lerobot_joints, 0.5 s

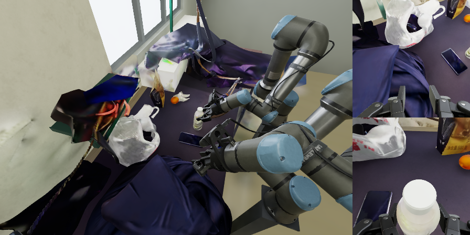R joints -32 -102 -137 1 55 42, 507 -39 119, 74 6 -67, 8 -100 1, 62. L joints -39 -62 -116 -81 57 73, 425 382 352, 53 -25 -81, -43 -90 -1, 41. Camera 408 674 887, 22 -63 -74, -94 -33 0
{"right_j1.pos": -32.0, "right_j2.pos": -101.6, "right_j3.pos": -136.7, "right_j4.pos": 1.3, "right_j5.pos": 54.9, "right_j6.pos": 41.7, "right_grip.pos": 71, "left_j1.pos": -38.7, "left_j2.pos": -61.7, "left_j3.pos": -116.4, "left_j4.pos": -81.3, "left_j5.pos": 56.9, "left_j6.pos": 72.8, "left_grip.pos": 47}

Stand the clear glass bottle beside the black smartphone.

{"right_j1.pos": -32.3, "right_j2.pos": -101.4, "right_j3.pos": -136.7, "right_j4.pos": 1.5, "right_j5.pos": 55.3, "right_j6.pos": 41.7, "right_grip.pos": 100, "left_j1.pos": -38.7, "left_j2.pos": -61.9, "left_j3.pos": -116.5, "left_j4.pos": -81.2, "left_j5.pos": 56.8, "left_j6.pos": 72.8, "left_grip.pos": 47}
